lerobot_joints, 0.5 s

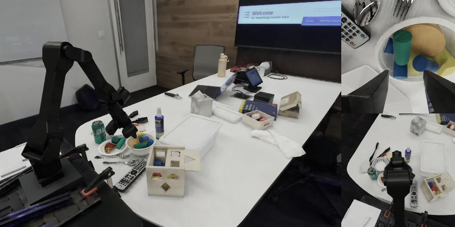R joints 21 117 55 -8 16 -142, 377 95 125, 40 -15 -91, 33 94 -1, 38. Camera -63 -586 617, 64 63 -44, 70 -72 -1
{"j1.pos": 21.5, "j2.pos": 117.4, "j3.pos": 54.5, "j4.pos": -7.6, "j5.pos": 16.4, "j6.pos": -142.2, "grip.pos": 44}

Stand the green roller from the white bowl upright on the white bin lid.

{"j1.pos": 13.4, "j2.pos": 128.7, "j3.pos": 54.4, "j4.pos": 8.6, "j5.pos": 5.1, "j6.pos": -145.2, "grip.pos": 44}
